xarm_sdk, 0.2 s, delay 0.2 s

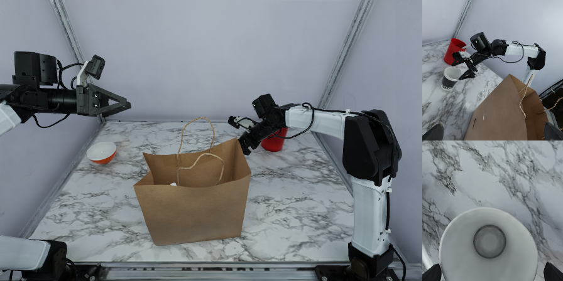R 438 -124 115, 32 49 -81, 85 -53 1, 93. L 276 222 386, 22 -96 -16, -78 -27 56, 93. Camera -176 7 647, 77 -1 -64, 0 -100 2
right.set_servo_cartesian([438.3, -123.8, 115.4, 179.4, -36.0, 58.2])
right.set_gripper_position(842)
left.set_servo_cartesian([276.4, 222.2, 386.1, 106.0, -54.3, -0.2])
left.set_gripper_position(843)

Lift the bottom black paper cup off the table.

right.set_servo_cartesian([445.6, -108.7, 105.9, 180.0, -34.8, 58.2])
right.set_gripper_position(850)
left.set_servo_cartesian([276.3, 222.2, 386.1, 106.0, -54.3, -0.2])
left.set_gripper_position(850)
